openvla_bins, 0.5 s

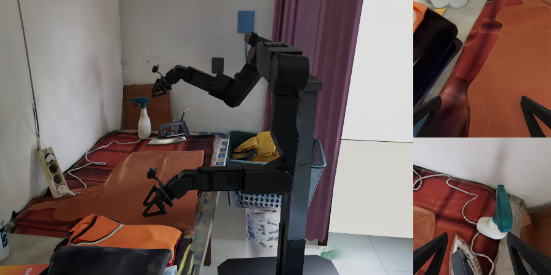R -270 -228 2182, -77 63 12, -16 -37 92, 73. L -206 243 1459, -82 58 1, -13 -20 97, 99. Base. Camera 787, 0 -94 -34

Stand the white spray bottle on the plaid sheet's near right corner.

125 118 149 126 128 126 192 128 128 128 128 128 128 253 128 128 128
